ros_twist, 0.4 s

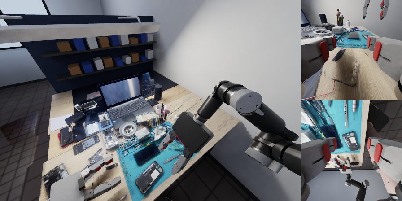R 303 -91 126, -18 41 -90, -92 -39 1, 106. L 290 196 44, 54 -82 -19, -83 -55 -1, 106. Base. Camera 77 1 691, 78 -1 -62, -2 -100 0

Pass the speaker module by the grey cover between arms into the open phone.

right_twist: {linear: {x: 0.000, y: -0.001, z: 0.000}, angular: {x: 0.00, y: 0.00, z: 0.00}}
right_gripper: {position: 0.106}
left_twist: {linear: {x: 0.042, y: 0.083, z: -0.018}, angular: {x: -0.12, y: -0.12, z: -0.51}}
left_gripper: {position: 0.106}
cmd_vel: {linear: {x: 0.000, y: 0.000}, angular: {z: -0.009}}
